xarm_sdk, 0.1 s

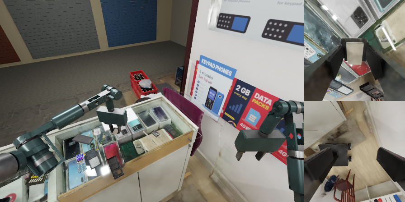R 469 -430 102, -2 -2 -100, -1 -100 2, 80. L 678 214 44, 1 0 -100, -21 -98 0, 39. Base. Camera 103 -2 694, 80 1 -60, 0 -100 0
right.set_servo_cartesian([468.9, -430.1, 102.2, 178.8, 0.9, -0.5])
right.set_gripper_position(850)
left.set_servo_cartesian([678.3, 214.5, 44.2, -179.9, -0.3, -11.9])
left.set_gripper_position(418)
base.move(0.0, 0.0, 0.0)

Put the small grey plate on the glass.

right.set_servo_cartesian([468.9, -430.2, 102.0, 178.9, 0.8, -0.4])
left.set_servo_cartesian([690.1, 225.5, 37.4, -179.9, -0.7, -11.9])
left.set_gripper_position(370)
